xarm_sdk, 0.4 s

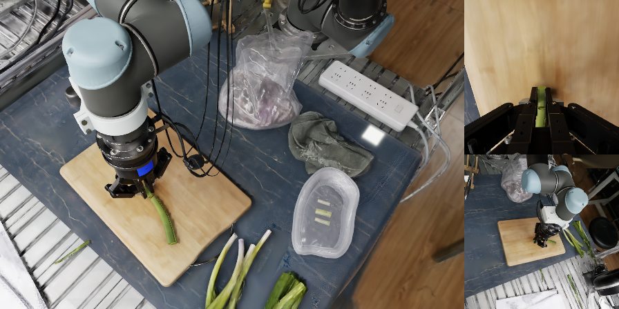R 621 7 34, 0 0 -100, -98 19 0, 12. Camera 793 317 754, -41 -27 -87, -60 80 4
arm.set_servo_cartesian([621.0, 7.1, 34.1, -179.8, 0.1, -100.8])
arm.set_gripper_position(114)

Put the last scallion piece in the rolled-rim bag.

arm.set_servo_cartesian([620.8, 6.8, 44.2, -179.8, 0.1, -100.7])
arm.set_gripper_position(116)
